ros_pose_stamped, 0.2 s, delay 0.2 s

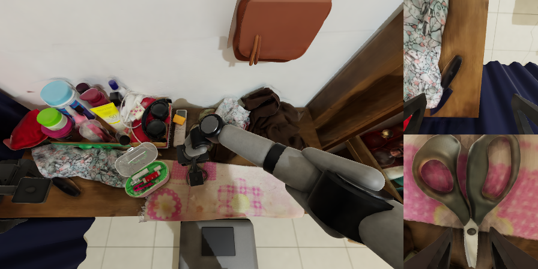R 418 130 16, 0 0 -100, -16 99 0, 39. L 268 493 228, -1 2 -100, -100 -2 1, 89. Camera 230 101 630, 43 0 -90, 0 -100 0
right_pose: {position: {x: 0.4178, y: 0.1303, z: 0.0160}, orientation: {x: 0.080, y: -0.997, z: 0.002, w: 0.001}}
right_gripper: {position: 0.0387}
left_pose: {position: {x: 0.2680, y: 0.4935, z: 0.2278}, orientation: {x: -0.715, y: 0.699, z: 0.011, w: 0.006}}
left_gripper: {position: 0.0889}

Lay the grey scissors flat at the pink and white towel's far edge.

right_pose: {position: {x: 0.4128, y: 0.1236, z: 0.0484}, orientation: {x: 0.080, y: -0.997, z: 0.002, w: 0.002}}
right_gripper: {position: 0.0401}
left_pose: {position: {x: 0.2678, y: 0.4935, z: 0.2277}, orientation: {x: -0.715, y: 0.699, z: 0.011, w: 0.006}}
left_gripper: {position: 0.0887}
